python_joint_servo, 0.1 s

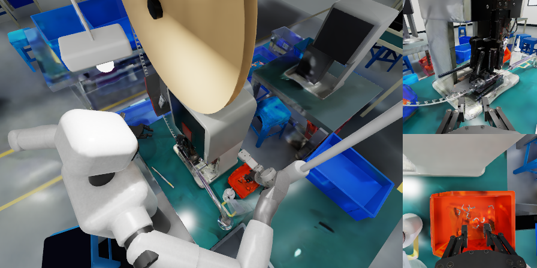R joints 67 50 -71 -80 11 17 65, 510 -195 131, 18 42 -89, 98 3 21, 26. L joints 78 37 -35 -117 -51 -31 -50, 228 283 179, 74 -67 -8, -68 -74 1, 26. Camera 109 -334 1049, 32 43 -84, 80 -60 0
right.servo_j([1.161, 0.878, -1.246, -1.392, 0.190, 0.297, 1.141])
right.gripper.move(0.026)
left.servo_j([1.364, 0.645, -0.618, -2.046, -0.890, -0.544, -0.873])
left.gripper.move(0.026)

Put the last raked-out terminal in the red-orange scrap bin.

finish()
